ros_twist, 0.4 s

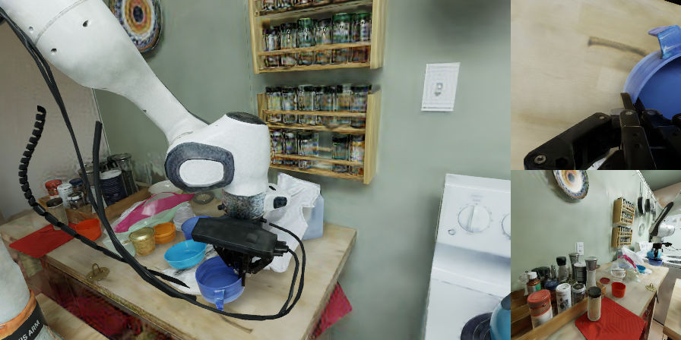R 324 -282 89, -3 11 -99, -22 97 12, 3. Camera -82 -608 527, 78 52 -35, 53 -84 -8

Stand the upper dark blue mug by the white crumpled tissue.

twist: {linear: {x: -0.004, y: -0.004, z: -0.048}, angular: {x: 0.00, y: 0.00, z: 0.00}}
gripper: {position: 0.000}
